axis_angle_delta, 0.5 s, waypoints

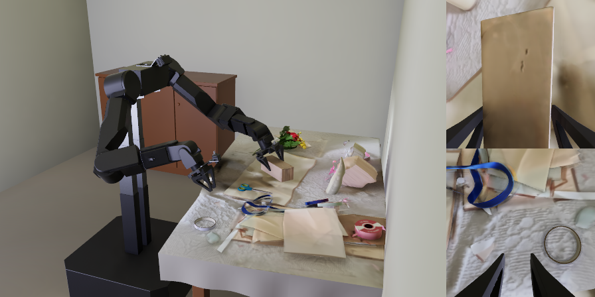R 456 -331 113, 57 -2 -82, -4 -100 0, 29. L 618 51 82, 49 -2 -87, -64 -70 -33, 72. Camera 997 -1661 795, -33 88 -34, 94 35 0

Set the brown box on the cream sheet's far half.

right position: 0.0 0.0 0.0; gripper: 3.0
left position: 2.6 3.1 0.6; rotation: 0.01 -0.05 -1.00 30.3; gripper: 6.8
